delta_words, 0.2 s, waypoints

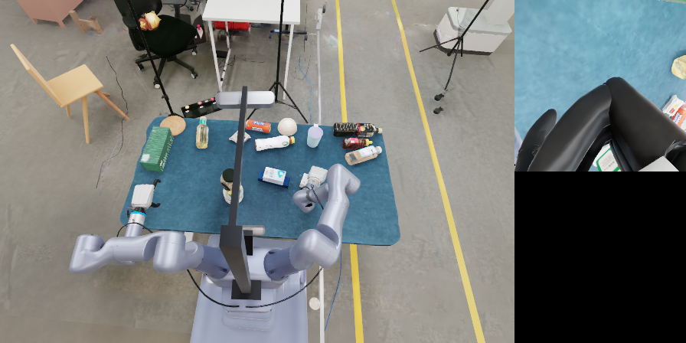R 263 1198 623, -32 94 12, 37 0 93, 92, tips -24 76 135, -35 156 140, -32 79 89, -45 82 71, -59 81 57. L -451 1100 513, 28 85 45, 5 -48 88, 92, tips -1 76 137, 13 156 144, 18 81 91, 33 83 75, 50 82 65. Camera 1274, 0 87 50, 100 0 0

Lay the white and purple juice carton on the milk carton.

R right 1 down 11 away 2 tipaway 0 open 2t500501499i500500500 L right 0 open 5t500501500i500500500
